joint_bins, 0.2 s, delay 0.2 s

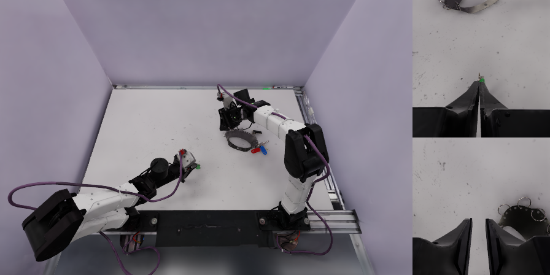R joints 22 110 83 -28 -23 -7, 403 -74 104, 34 56 -75, 65 -72 -24, 16. L joints -47 63 13 33 8 5, 207 55 106, 55 -78 -29, -83 -56 -5, 3. Camera -110 11 854, 52 -1 -86, -1 -100 0

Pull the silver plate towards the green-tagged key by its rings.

131 133 138 116 150 138 45 129 129 129 128 130 129 0
